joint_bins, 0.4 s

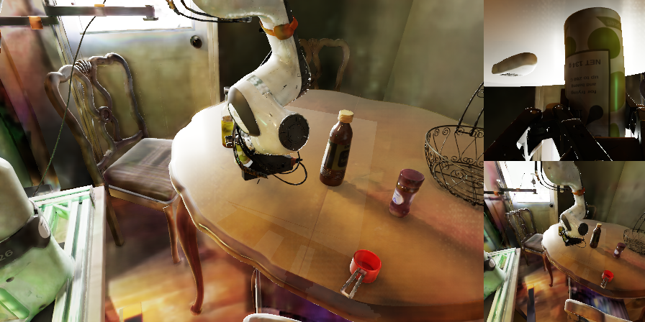R joints -1 33 14 -124 85 129 -154, 503 292 79, 3 87 -49, -100 4 0, 51. Camera 228 -396 483, 31 78 -55, 93 -37 1

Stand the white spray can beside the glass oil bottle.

127 128 129 128 127 129 128 32
